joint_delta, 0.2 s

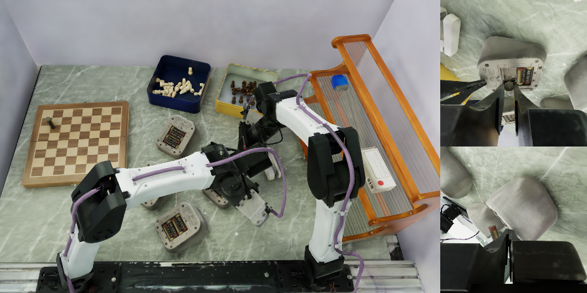R joints 16 115 86 -60 -35 15, 302 -107 85, -14 55 -82, -2 -83 -55, 0. L joints -66 116 97 -54 -3 71, 227 -83 102, 17 -26 -95, -67 68 -31, 13. Camera -171 -6 968, 51 -5 -86, -2 -100 5

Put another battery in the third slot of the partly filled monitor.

R497521489523554492500 L503513496512504500487
